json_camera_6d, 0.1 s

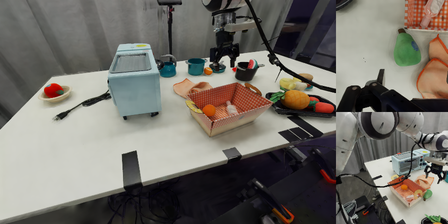R 270 -200 645, 17 91 37, -91 29 -30, 88. Camera 393, -4 -78 -63
{"arm": {"position": [0.270, -0.200, 0.645], "rotation": [0.382, 0.281, -0.881, -0.908, 0.293, -0.300], "gripper": 0.088}}

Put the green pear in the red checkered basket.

{"arm": {"position": [0.272, -0.177, 0.655], "rotation": [0.414, 0.280, -0.866, -0.893, 0.310, -0.326], "gripper": 0.088}}
